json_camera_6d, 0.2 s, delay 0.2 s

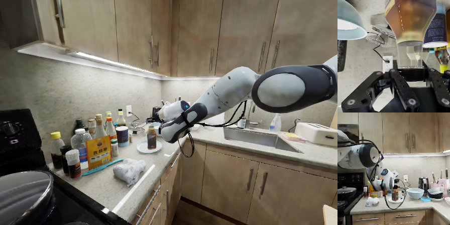R -135 62 771, -64 27 72, -72 13 -68, 40. Camera 434, 3 -98 -21
{"arm": {"position": [-0.135, 0.062, 0.771], "rotation": [0.273, 0.956, -0.110, -0.719, 0.127, -0.684], "gripper": 0.040}}

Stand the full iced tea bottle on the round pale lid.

{"arm": {"position": [-0.146, 0.064, 0.781], "rotation": [0.274, 0.955, -0.112, -0.718, 0.126, -0.684], "gripper": 0.000}}
